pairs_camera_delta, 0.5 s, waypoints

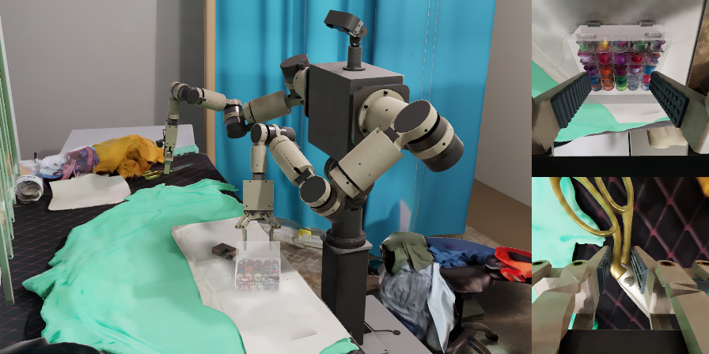R -384 -33 2359, -17 94 30, -22 -33 92, 23. L -21 191 1645, 0 100 -10, 100 0 -2, 61. Camera 842, 0 -94 -34

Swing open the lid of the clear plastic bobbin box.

R: position x=+0 y=+0 z=+0 rotation rx=-0.1 ry=+0.1 rz=+0.0 grip=-23 | L: position x=-2 y=+6 z=-72 rotation rx=+0.2 ry=-0.1 rz=+0.0 grip=-1
